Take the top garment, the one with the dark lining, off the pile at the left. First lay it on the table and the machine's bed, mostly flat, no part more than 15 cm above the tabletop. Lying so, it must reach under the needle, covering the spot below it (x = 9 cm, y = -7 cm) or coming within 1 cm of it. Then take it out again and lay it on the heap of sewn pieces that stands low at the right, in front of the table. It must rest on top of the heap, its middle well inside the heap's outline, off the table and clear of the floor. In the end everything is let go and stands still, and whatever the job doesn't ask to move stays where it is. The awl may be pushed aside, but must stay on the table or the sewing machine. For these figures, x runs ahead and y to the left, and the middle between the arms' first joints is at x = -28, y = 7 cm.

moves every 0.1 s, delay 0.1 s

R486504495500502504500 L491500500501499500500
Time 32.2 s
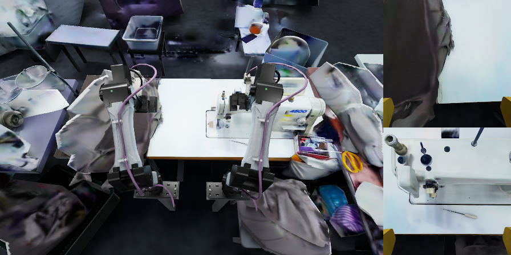C561 R551656363500588547600500499093 L446656365504589546600498495093

R473508491500505508500 L482499499501497500500
R462511486501507511500 L475499499502497500500
R469504489503507509500 L482499500
R470501492505509510493 L483498502502501500500
R468504496504510510493 L481498503503501500500
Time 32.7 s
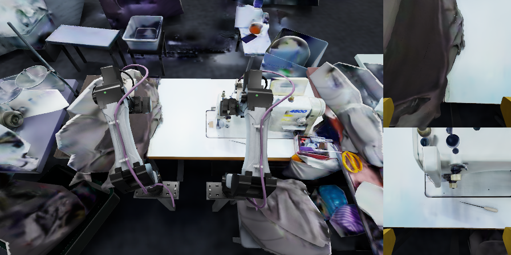C561 R539660359493589545599510496090 L438656364500588547600499502093

R461509496503509511500 L475497503503499500500
R461510501501509511495 L473495503504499500500
R463510506501510511495 L473493504505500501500
R466509510501510510500 L474491506506501501500
R466512515500508509493 L474489506507501502500
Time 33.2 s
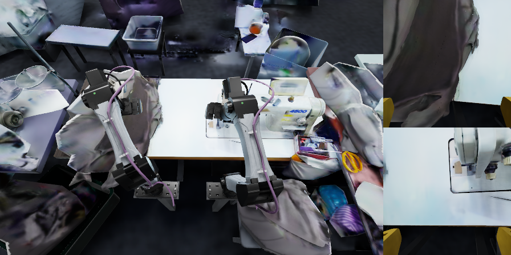C561 R522666357483589543597523492082 L426658362497589546600498509093

R467514521499506508493 L474489507507501502500
R467517525498504507500 L474489507507500502500
R467519528496502506494 L473489507507500502500
R466518530496500506494 L473489506507500502500
R464517531496498507500 L473489506507500502500
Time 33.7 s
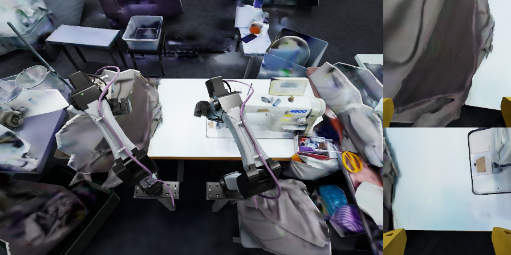C561 R511675365479590537595528487070 L415657362494588548599499515093

R471508525499498506500 L481489507506502502500
R469502525500497507494 L481489507506502502500
R466499527500497508494 L479489507506501502500
R461503532499495509500 L474489505507499502500
R467504525498496507500 L479490506506500502500
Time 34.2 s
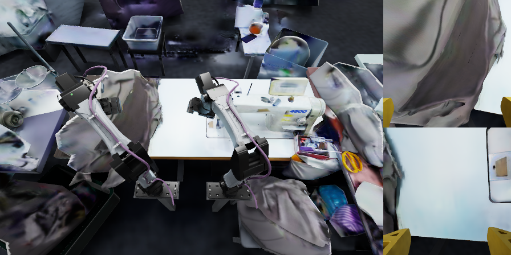C561 R501682374474592530594531488065 L406657362491586550598499519093

R467506523498496507493 L488491506506502502500
R465505524497496508493 L496490507505503502500
R460507528497495509500 L498490507505503501500
R467506523497496507500 L498491506505503501500
R467508520497495507494 L498491506504503501500
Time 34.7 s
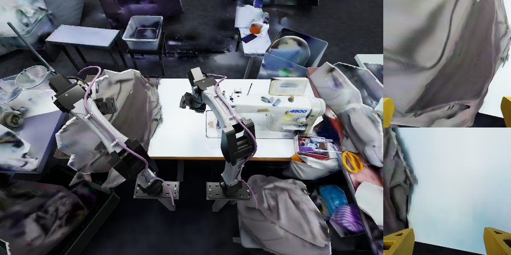C561 R491689384468592522593535490058 L403656363491586551598499520093

R465508521496495507494 L498492505504503501500
R460510525495494508500 L499493505503502501500
R468510518496495506500 L500496503
R469515512494495506494 L500498502
R467516510494495506494
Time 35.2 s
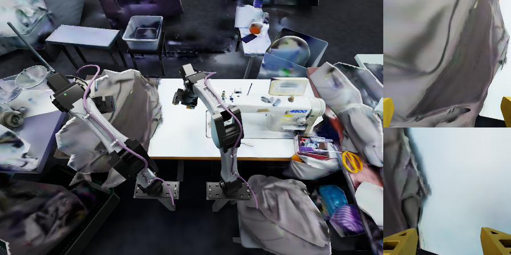C561 R481695392462591515592539493050 L403654364491584554598499517093

R461519515494494506500
R460526511493494505500
R461530507492494505500
R464528504492495505500
R472518503494497504500
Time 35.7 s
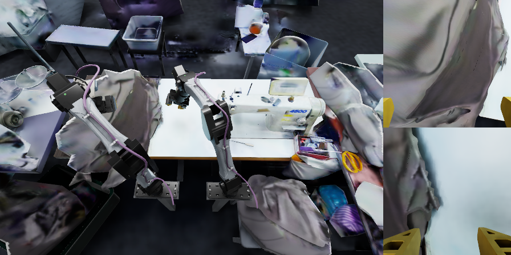C561 R469706399457590507590543496047 L403654364492584554599499517093

R476515500495498504500
R479514498496498503500
R479515497496498503500
R479516498497498503500
R480514499497498503500
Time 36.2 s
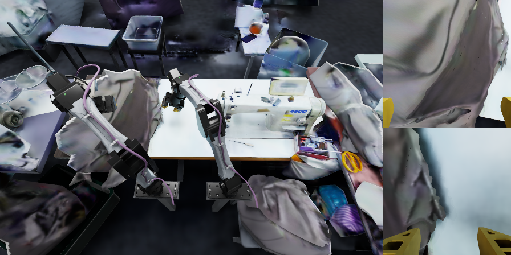C561 R464712399456590502590544496047 L403654364492584554599499517093

R482511500498498503500
R483509501499499504500
R484508500498499503500
R485509499498499503500
R485511498497499503500
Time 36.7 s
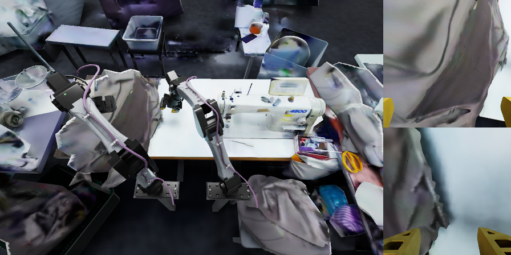C561 R461715399455589502589545496047 L403654364492584554599499517093

R487510497497499502500
R488507498498499502500
R489505498498499502500
R490503499499499502500
R490503499
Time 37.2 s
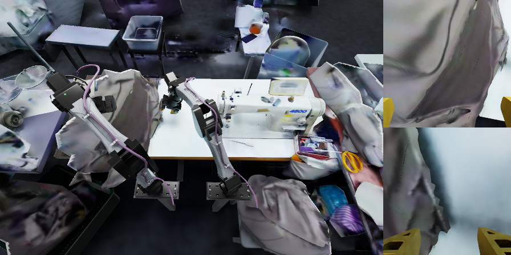C561 R460717399455589501589545496047 L403654364492584554599499517093

R490503499
R491503498
R495502499
R498500500
hold
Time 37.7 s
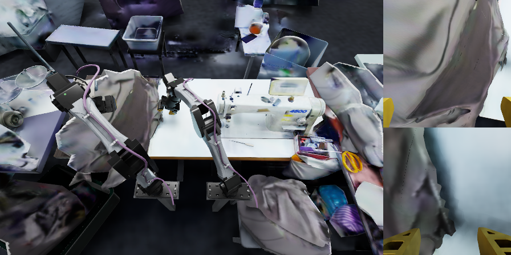C561 R457718399454589500589546497047 L403654364492584554599499517093

hold
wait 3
R499502498
R497503497
R495504495
R494505494
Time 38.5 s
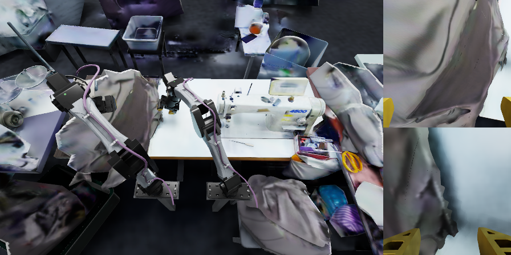C561 R457717399453588501588547496047 L403654364492584554599499517093

R494508493
R495511493
R497513493
R498516494
R498519493498500498500
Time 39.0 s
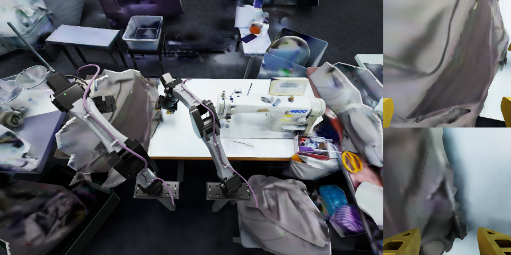C561 R454717399451587502587549497047 L403654364491584554598499517093

R498519493498500498500
R498520493497500498500
R498519494498500498500
R498519494498500498500
R497518494
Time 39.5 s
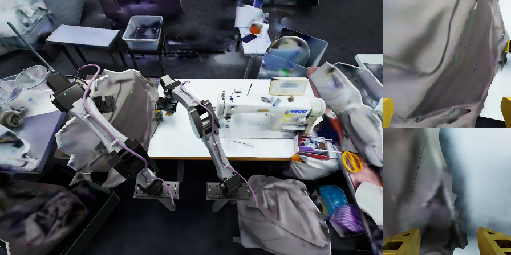C561 R452721399451587502587549497047 L403654364491584554598499517093

R497518493498499498500
R498519493498499497500
R497519493498499497500
R497520493498499497500
R496519493498500498500
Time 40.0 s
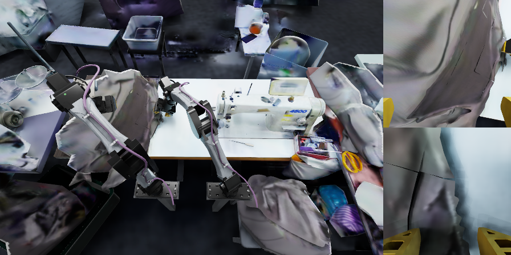C561 R451723399451587501587549497047 L403654364491584554598499517093

R496519493
R495521493
R494522493
R493524493
R500500500500500500500
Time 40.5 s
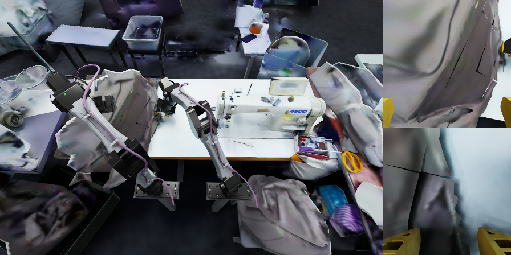C561 R451724399451587501587549496047 L403654364491584554598499517093

hold
hold
hold
R499502499500500500460
R498503499500500500460
R501505498499500499475
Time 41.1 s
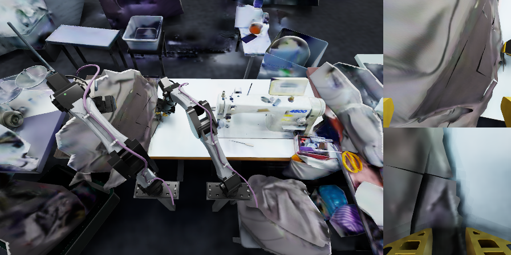C561 R451724400451587502587549494010 L403654364491584554598499517093

R496504497500498500490
R497504496500498500492
R498505497
R499505497
R499505497
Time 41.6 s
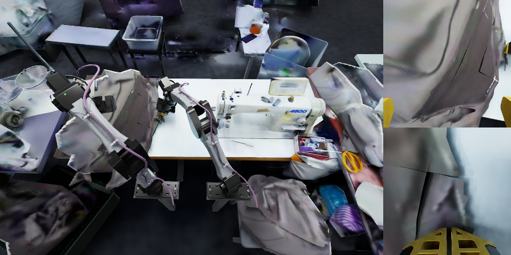C561 R450724400450587501586550494000 L403654364491584554598499517093

R500504498
R500504498
R500503498
R500503498
R501503498
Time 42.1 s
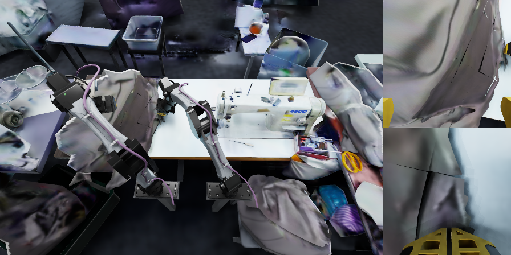C561 R450724400450587501587550495000 L403654364491584554598499517093

R501503498
R501503498
R501502498
R501502499
R501502499
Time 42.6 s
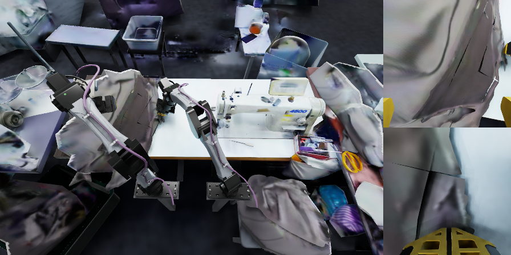C561 R450725400450587502587550496000 L403654364491584554598499517093

R502502499
R502502499
R501501499
R501501499
R501501499
hold
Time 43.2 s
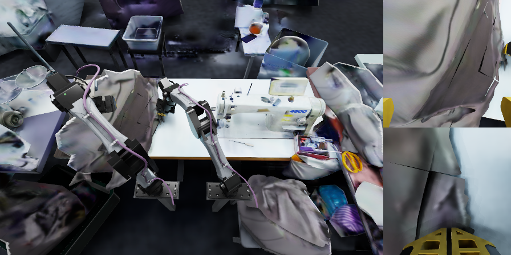C561 R450725399450587502587550496000 L403654364491584554598499517093

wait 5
R505494499500500499514
R509487499500500499509
R513483498499499499523
R517480497499499499517
R522478495499499498530
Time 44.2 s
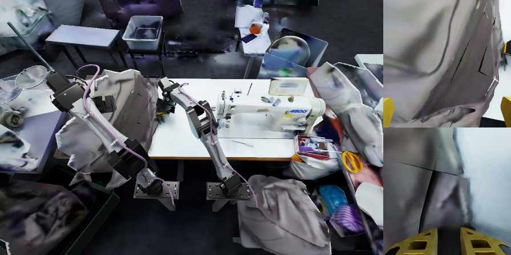C561 R449723400449586502586551498026 L403654364491584554598499517093

R528478493497500496521
R526480491496501496510
R520477496
R513473501
R509471504504501501500
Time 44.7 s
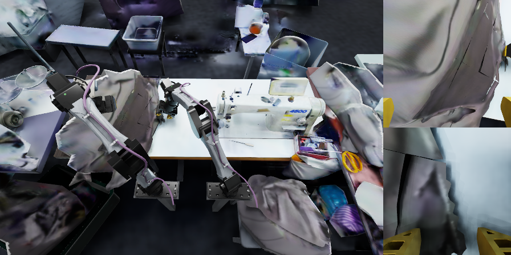C561 R454725396454589496589546496046 L403654364491584554598499517093

R508470505504501502500
R508470506504501502500
R506471506505501503500
R504475507505501503500
R502484506504501502500
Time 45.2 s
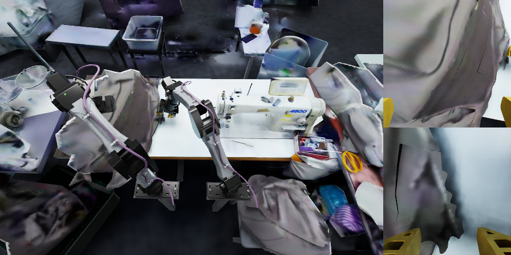C561 R456719396453588498588547497046 L403654364491584554598499517093

R499495503
R498503501
R498504501
R498504501
R499504500
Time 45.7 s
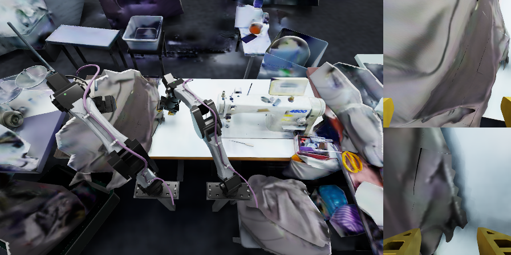C561 R456717397452588500588547497046 L403654364491584554598499517093

R499504500
R499504500
R499504500
R500504500
R500504500
R500504500
R500504500
R500504500
R500504500
R500504500
R500503500
R500506500
R501509501
R502512502498500500500
R502512502
R501513502
R500510503
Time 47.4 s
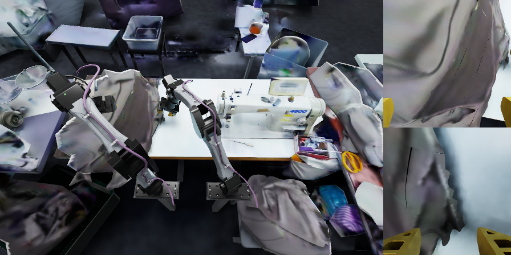C561 R457720397454589498589546496046 L403654364491584554598499517093

R499508504
R498510504
R497512504
R496512503
R495511503
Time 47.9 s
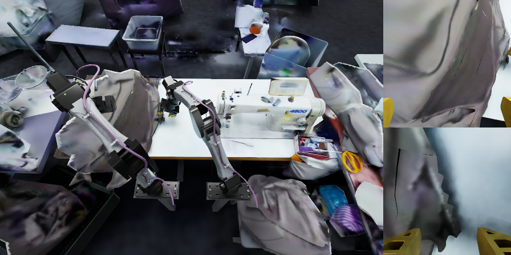C561 R457722397454589498589546496046 L403654364491584554598499517093

R493511503
R494510503
R494511503
R493511504
R492510503
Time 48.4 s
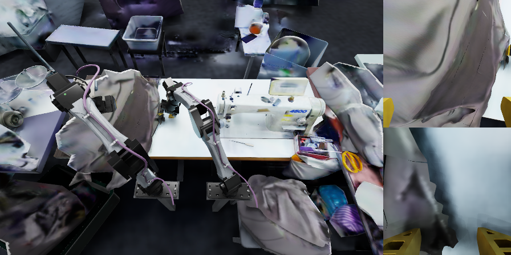C561 R456725397454589498589546496046 L403654364491584554598499517093

R492511503
R490512502
R490513502
R489514502
R488515501
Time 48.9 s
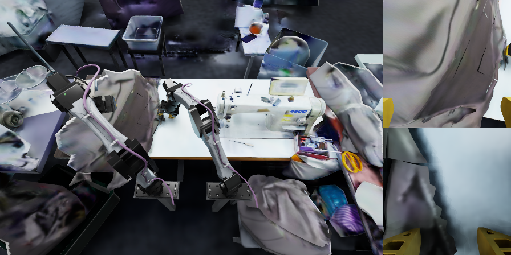C561 R456727398454589498589546495046 L403654364491584554598499517093

R500500500500500500500
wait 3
R496501500
R494501500
R493501500
R491501500
R491502500500500500460
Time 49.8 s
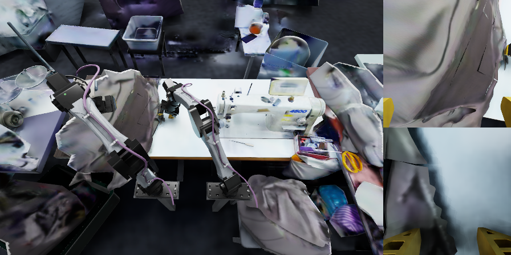C561 R456727398454589498589546495046 L403654364491584554598499517093

R491502500500500500460
R493504499500500500476
R498508499499501499490
R498505500499501499490
R498505500499501499490
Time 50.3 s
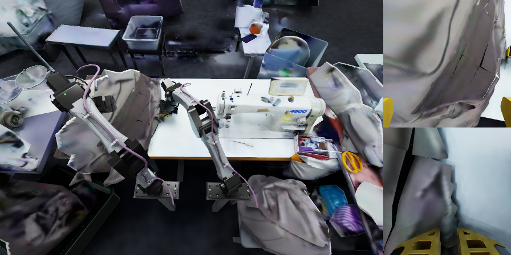C561 R454726398453588498588547497010 L403654364491584554598499517093

R498505500
R498505500
R498504500
R498504500
R498503500
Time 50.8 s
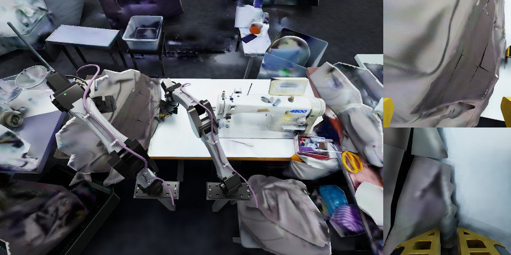C561 R454726398453588497588547497010 L403654364491584554598499517093

R498503500
R509501491500506501490
R519499482501510502490
R529497474501514503490
R534494472500515502490
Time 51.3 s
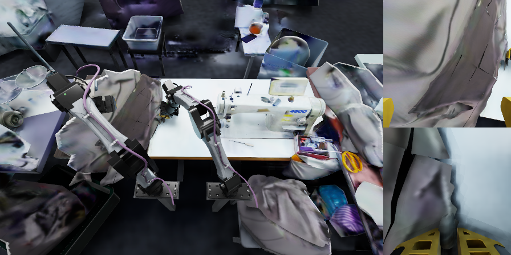C561 R457726393450587501587550492010 L403654364491584554598499517093

R536491476501516503491
R536488477503516503491
R539486479504518504491
R541484481505519504491
R541483483506522505491
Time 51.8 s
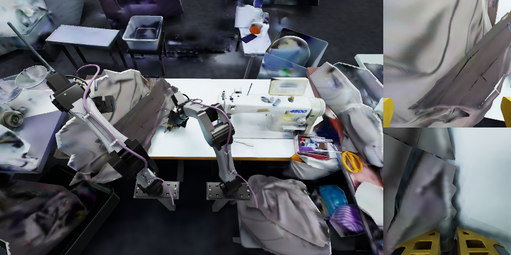C561 R469727379449586509583552477009 L403654364491584554598499517093

R542483485507523506491
R530484494507518505491
R529484496508519506491
R531484495509521507491
R529484496508519506491
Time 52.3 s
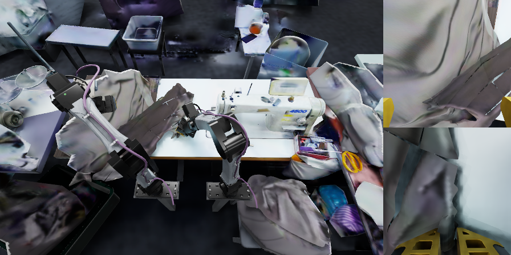C561 R480727369449583521574555462009 L403654364491584554598499517093

R533483495508521506491
R533484496509523507491
R529484497509519506491
R532484497509520506491
R535484498510521506491
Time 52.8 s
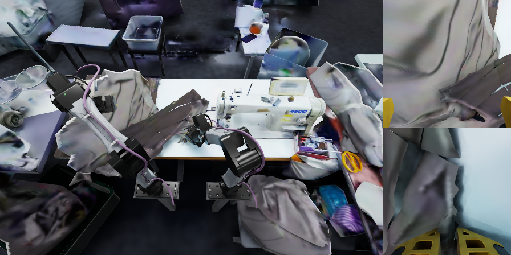C561 R491727361451581532564558449009 L403654364491584554598499517093

R531484500510519505491
R535484502509518505492
R538485505510517505492
R535486505510514505492
R536486504510512504492
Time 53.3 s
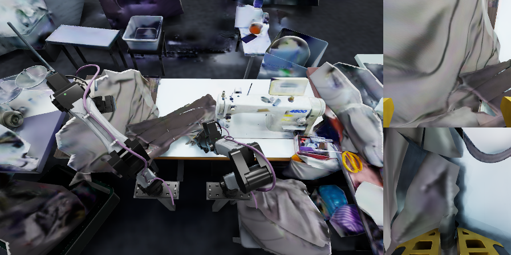C561 R505727357457579544550562440009 L403654364491584554598499517093

R537486506510509504492
R538490504508508503492
R537490502508503502492
R536492499507499502492
R528492496506496502492
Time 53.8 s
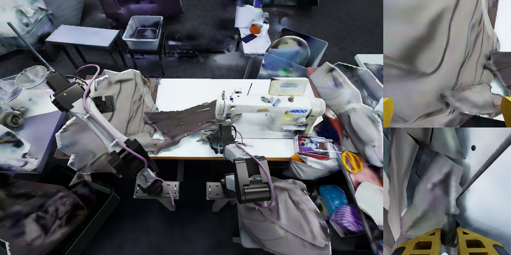C561 R521725359463575554539566436009 L403654364491584554598499517093

R527494494506492502492
R527494494506489501492
R520494496505489501492
R518493498505487500492
R516493498504486500492
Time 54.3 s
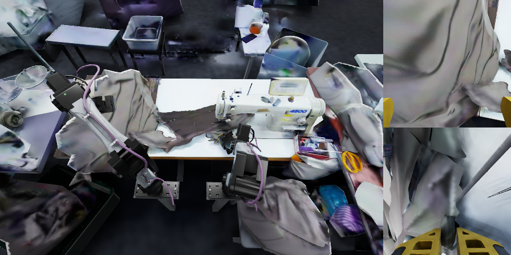C561 R533726359460574554540567437009 L403654364491584554598499517093

R518492498504487500492
R511492497504489500492
R507492496505489500492
R506492497505490501492
R508491498505491501492
